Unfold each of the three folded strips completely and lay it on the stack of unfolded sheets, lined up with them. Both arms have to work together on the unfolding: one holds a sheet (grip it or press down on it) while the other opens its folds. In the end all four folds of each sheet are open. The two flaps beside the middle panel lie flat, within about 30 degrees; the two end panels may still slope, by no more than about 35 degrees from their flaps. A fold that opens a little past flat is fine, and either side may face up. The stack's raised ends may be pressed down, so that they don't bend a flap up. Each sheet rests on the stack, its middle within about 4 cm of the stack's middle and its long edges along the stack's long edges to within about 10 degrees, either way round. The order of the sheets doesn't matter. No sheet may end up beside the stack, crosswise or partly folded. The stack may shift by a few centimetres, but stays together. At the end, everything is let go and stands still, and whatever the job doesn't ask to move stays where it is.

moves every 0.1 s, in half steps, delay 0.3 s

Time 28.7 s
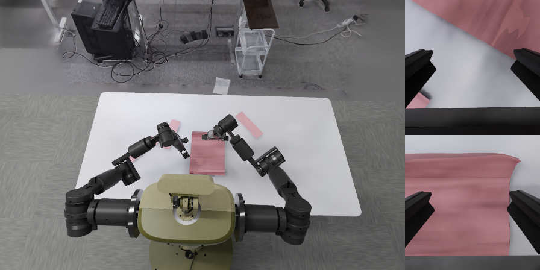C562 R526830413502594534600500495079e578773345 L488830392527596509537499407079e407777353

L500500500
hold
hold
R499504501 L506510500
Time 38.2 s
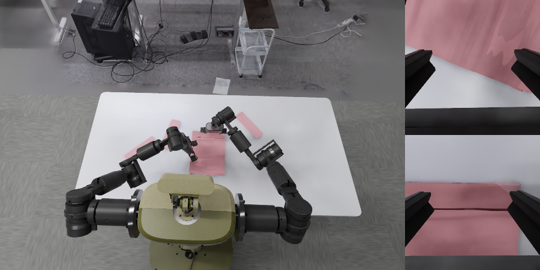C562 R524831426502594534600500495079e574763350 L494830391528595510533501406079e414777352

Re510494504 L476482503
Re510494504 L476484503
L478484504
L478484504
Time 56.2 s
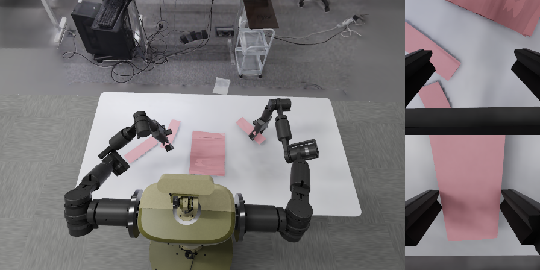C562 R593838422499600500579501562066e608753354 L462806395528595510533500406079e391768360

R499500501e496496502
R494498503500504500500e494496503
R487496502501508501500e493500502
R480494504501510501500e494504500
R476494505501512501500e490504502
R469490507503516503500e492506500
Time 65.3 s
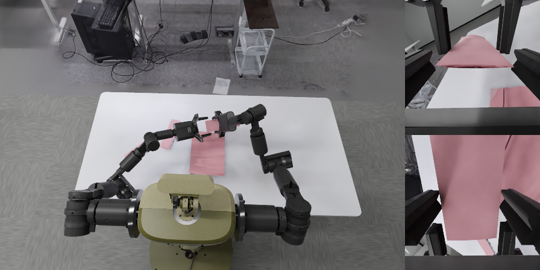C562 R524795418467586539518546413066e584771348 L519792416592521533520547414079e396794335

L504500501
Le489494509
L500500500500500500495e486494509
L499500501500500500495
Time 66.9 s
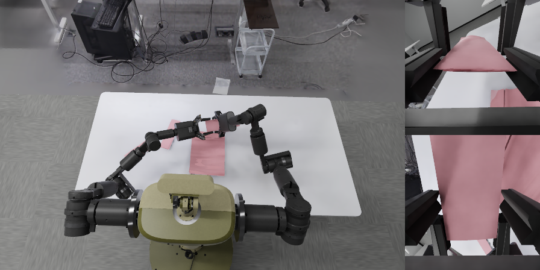C562 R524795418467586539518546413066e584771348 L521792416592521533520547414062e396793337

L500500500500500500495
L500500500500500500495
L500500500500500500508
hold
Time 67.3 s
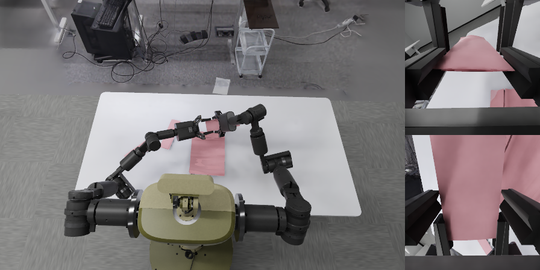C562 R524795419467586539517547413066e584771348 L521792416592521533520547414058e396793337

hold
hold
hold
hold
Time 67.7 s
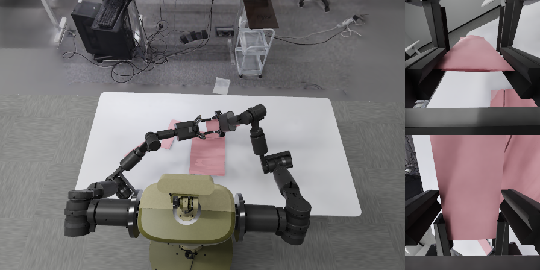C562 R524795419467586539517547413066e584771348 L521792416592521533520547414058e396793337

R500500500500500500514
R500500500500500500512
R500500500500500500510
hold
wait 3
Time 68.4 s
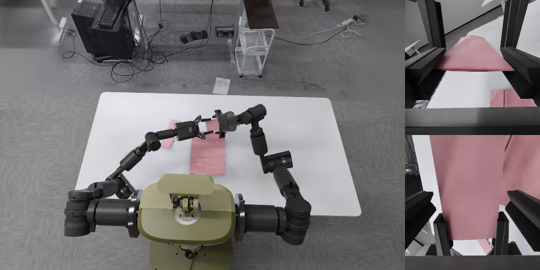C562 R524795418467586539518546413076e584771348 L521792416592521533520547414058e396793337

R504488496
R508478491
R509474490
R509476490
R509476490
R509476490
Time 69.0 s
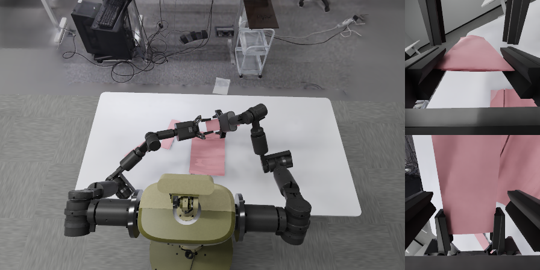C562 R525792416467586539518546413076e585770349 L521792416592521533520547414058e396793337

R509476490
R509476490
R505486494
hold
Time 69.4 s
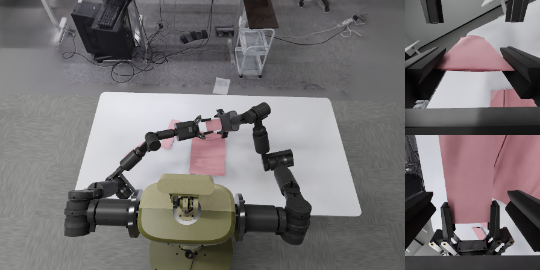C562 R527787414467586539518546413076e585768350 L521792416592521533520547414058e396793337

hold
hold
Re500500500
R499502499500496500500e500500500
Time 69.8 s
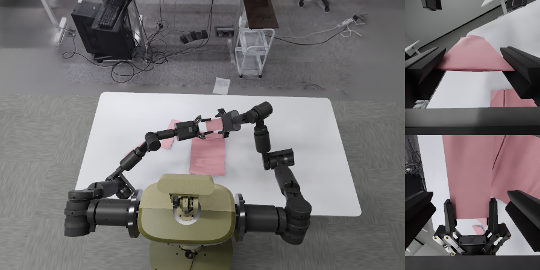C562 R527785413467586539518546413076e585767350 L521792416592521533520547414058e396793337

R498506496499492499500e501502499
R498510493497486500500e503502500
R498512490497482500500e507504498
R497514489497478500500e507504498
R498514487497474500500e507506498
R498514485497472503500e508506497
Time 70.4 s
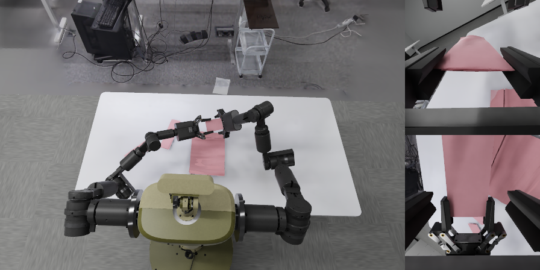C562 R527786412464586535526545415076e586767350 L521792416592521533520547414058e396793337

R496514483499468504500e510508495
R495512482499466507500e512508495
R495510482500464508500e512508495
R496508483503462511500e512510495
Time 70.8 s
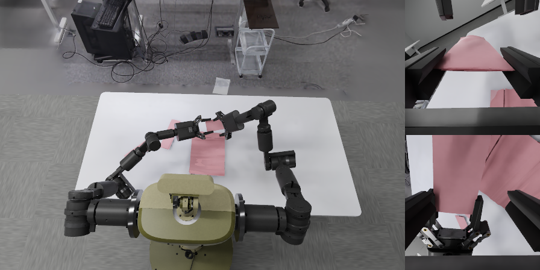C562 R526789409457586525543545422076e588768350 L521792416592521533520547414058e396793337

R495504482506462514500e514510494
R496500483507462517500e514510494
R496496483510462519500e514508494
R498490485512462522500e515510492
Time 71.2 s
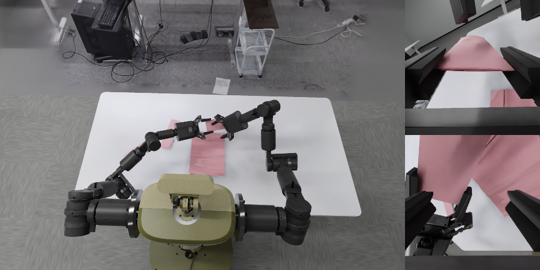C562 R525791405445582513560551438076e590770349 L521792416592521533520547414058e396793337

R501486487514464523500e517510493
R502482489517466526500e517510493
R505478491521468527500e515512492
R507474495524470530500e515510492
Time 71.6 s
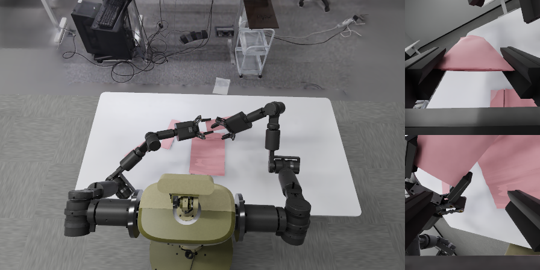C562 R525789402431572502566565462076e593772348 L521792416592521533520547414058e396793337

R510470498526474531500e517510491
R514468499529478531500e517510491
R517466502530480530500e515508492
R520466505530484530500e517506493
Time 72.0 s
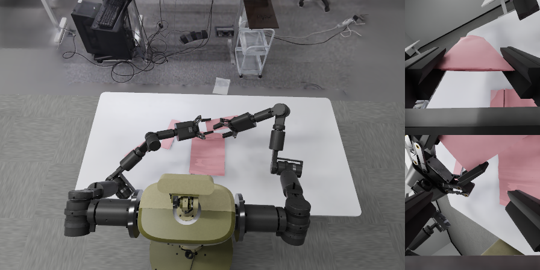C562 R526783401417556496556582490076e597774346 L521792416592521533520547414058e396793337

R523464507531486531500e515508492
R526464510533490529500e515506492
R527462511534494528500e514508494
R530464511533496527500e512506492
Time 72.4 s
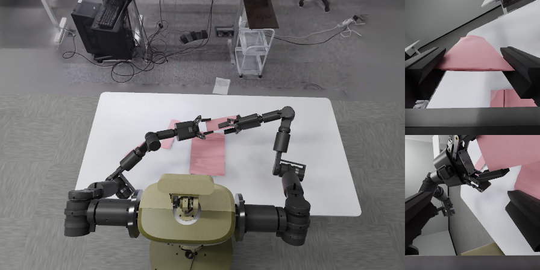C562 R530776401407537495536592518076e600776344 L521792416592521533520547414058e396793337

R532468513530498524500e512504495
R532470513528500523500e512504495
R530472511527502521500e511506494
R529474510525502517500e510504495
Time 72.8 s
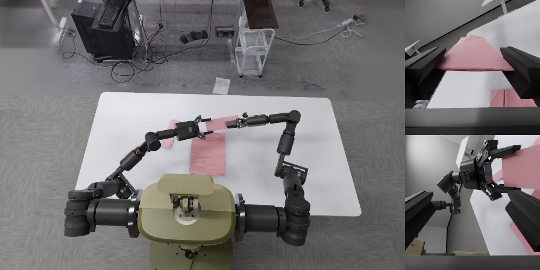C562 R536768404402519498517590541076e603777343 L521792416592521533520547414058e396793337

R526478510522504514500e508502497
R522480509518504513500e507504495
R519486506515502511500e506502497
R514490505512502508500e504502498
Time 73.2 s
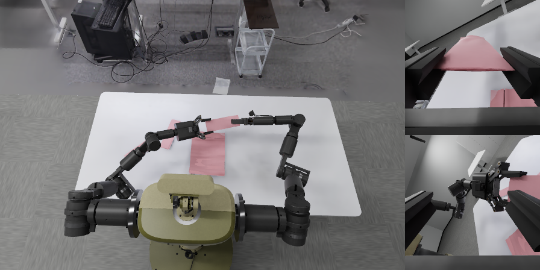C562 R542763406400506502506582557076e605778342 L521792416592521533520547414058e396793337

R509494502507502504500e503502497
R504498501e501502499
hold
hold
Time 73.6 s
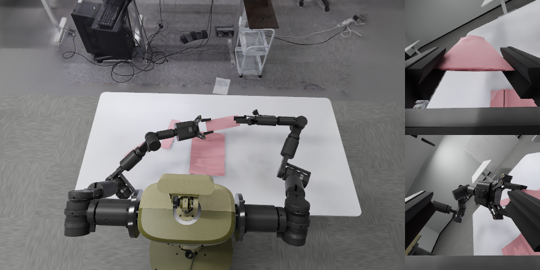C562 R545761407400500504503577563076e606778342 L521792416592521533520547414058e396793337

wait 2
L495502506e500500500
L481504515499500504500e499496504
L462504525499502507500e495490512
L446500530499506507500e491486519
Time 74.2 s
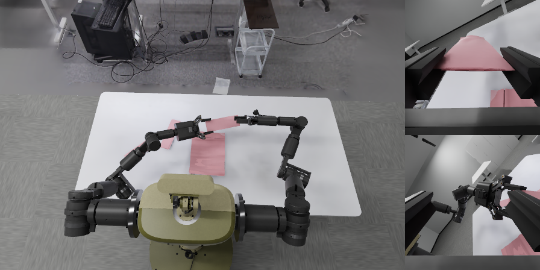C562 R545761407400500504503577564076e606778342 L520792416592521533520547414058e395793337

L436490526499510507500e490480523
L432472519500514503500e490478526
L428450508504520498500e492474527
L427428494507524493500e492474527
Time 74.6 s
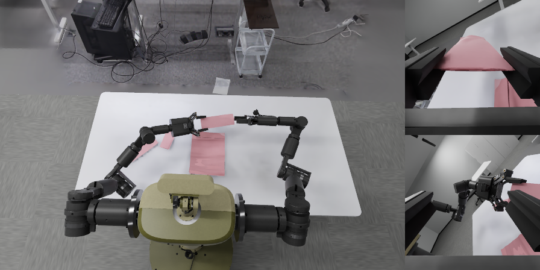C562 R545761407400500504503577564076e606778342 L510792422592526529513548413058e394790340

L428408481512526487500e490474526
L430394470519526482500e491474522
L433390461522526479500e493478520
L437396459523524478500e494478519
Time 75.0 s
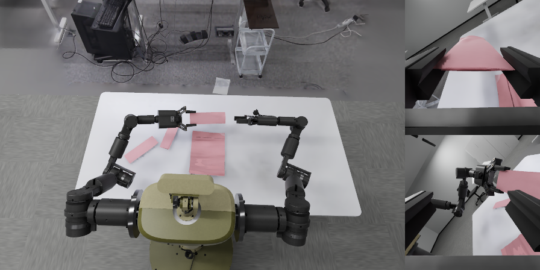C562 R545761407400500504503577564076e606778342 L495778421597521514501553415058e392785345

L444408460523520480500e495482514
L456430468519514485500e498488511
L473458479512508489500e499494504
L491486492504504496500e499498501
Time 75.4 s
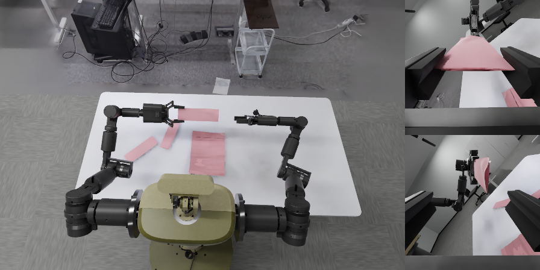C562 R545761407400500504503577564076e606778342 L481757412600505499496567426058e391781349

hold
hold
hold
hold
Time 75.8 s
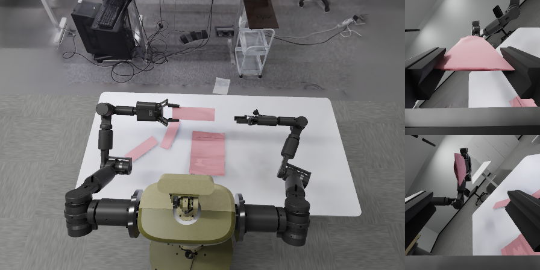C562 R545761407400500504503577564076e606778342 L478752410600500495496571429058e391780350

R460502502e477508498
R387502506e433522494
R373498504e423522493
R433498499e460510496
R484498499
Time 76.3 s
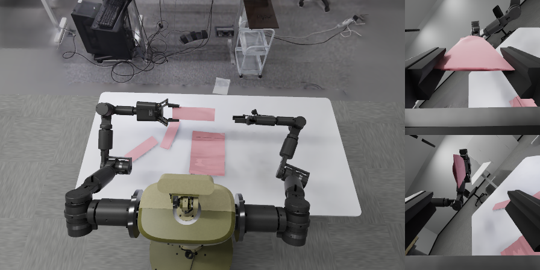C562 R536761408400500505503577564076e602779341 L478752410600500495496571429058e391779350

hold
hold
hold
R498498493506508505460
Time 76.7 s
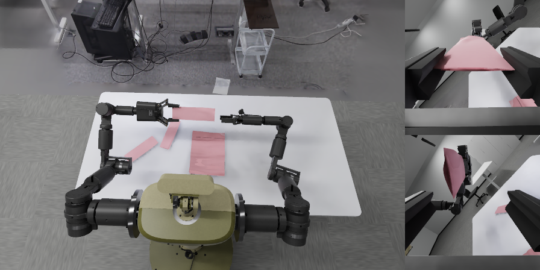C562 R527761408400500504503577564076e594783339 L478752410600500495496571429058e391779350

R495494488513514509460
R495494485515516511460
R495492485515518513460
R495494485515518513472
R494494486515518511486
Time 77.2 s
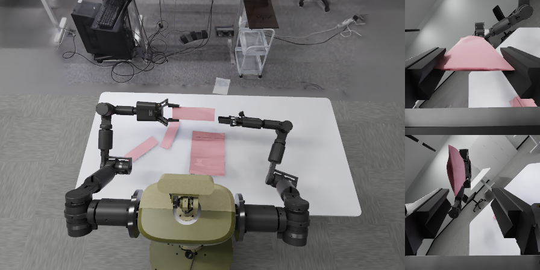C562 R526760406401495512505572569028e591788333 L478752410600500495496571429058e391779350

R494492486515518511500
R495494485515516513500
R497496489509508508500
R497496492506508505500
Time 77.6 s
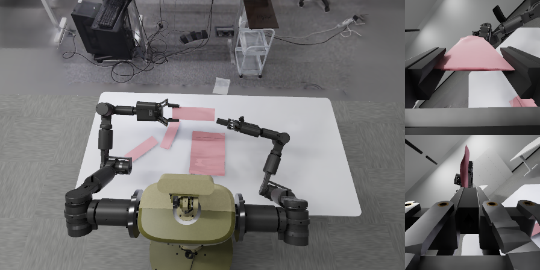C562 R525758403404484524509564577000e584796323 L478752410600500495496571429058e391779350

R497494492510512507500
R495498490509512508500
R493498496504506504500
R492498500
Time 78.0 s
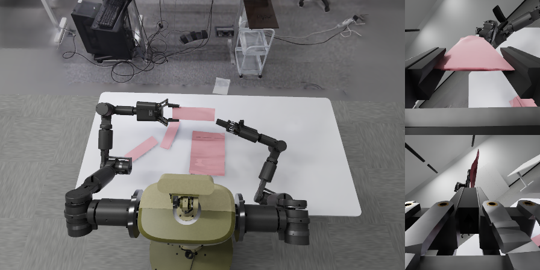C562 R524757401407477530511558581000e578799316 L478752410600500495496571429058e391779350

R490498502
R494498500
R494498500
R493500502
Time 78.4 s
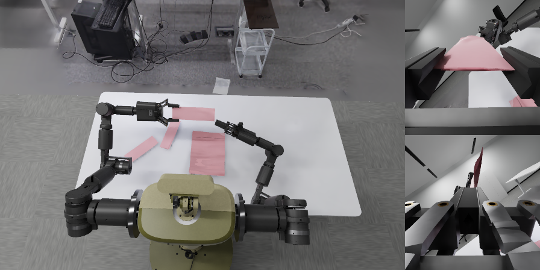C562 R523757400409474532512557581000e575801312 L478752410600500495496571429058e391779350

R493500502
R494498500e508502497
R496498502e511504497
R496500502483496504500
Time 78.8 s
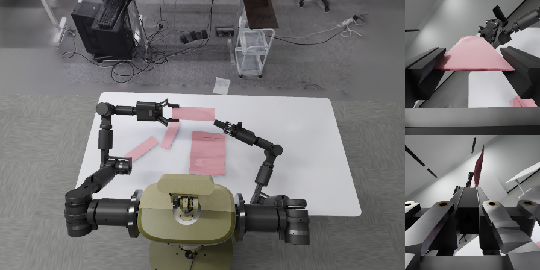C562 R522757400409474532512557581000e575800312 L478752410600500495496571429058e391779350

R499500501466494507500
R499498501464494508500
R499498501465496509500
R499498501465496509500
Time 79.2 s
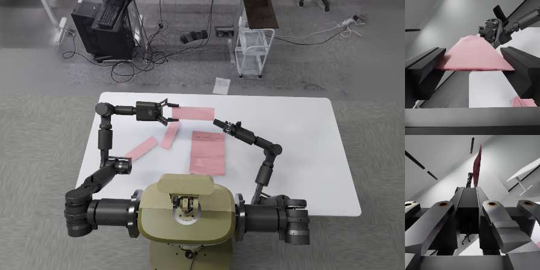C562 R521756401409476533509567574000e575801312 L478752410600500496497571429058e390779350

R499500501464494508500
R497500503464496508500
R497498503464496508500
R499498501464496508500e510502501
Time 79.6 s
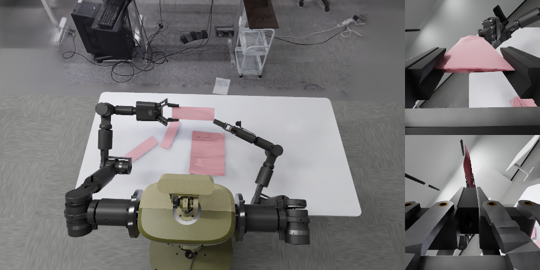C562 R521756402409479536501585552000e575801311 L478752410600500496497571429058e390779350

R499500501465496509500e511502499
R499502501465496509500
R497500503464496508500
R497500503464496508500
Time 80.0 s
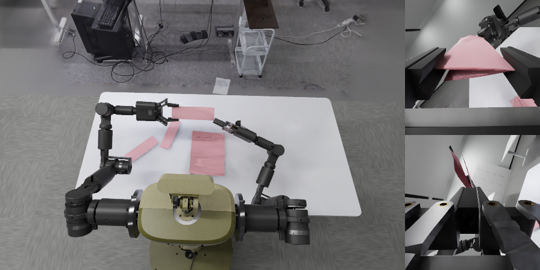C562 R521756403409484539494596526000e576801311 L478752411600500496497571429058e390779350

R499500501465496509500
R499500501465498509500
R499500501464498510500
R497500500479498505500
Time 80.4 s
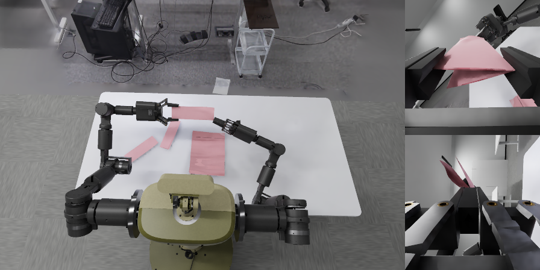C562 R521756403409488540487599498000e576801312 L477752411600500496497571429058e390779350

hold
hold
hold
hold
